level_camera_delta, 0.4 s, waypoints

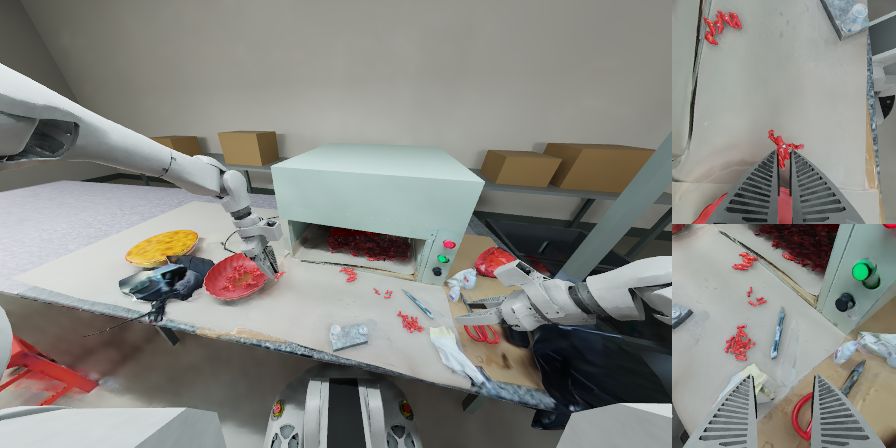R 382 496 346, -33 82 46, 81 0 58, 72. L -223 491 498, 23 97 -1, -17 3 -99, 14. Base. Camera 594, 0 50 87, 100 0 0

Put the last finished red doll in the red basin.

R500500500500500500499 L408496552501435486494 B500500500
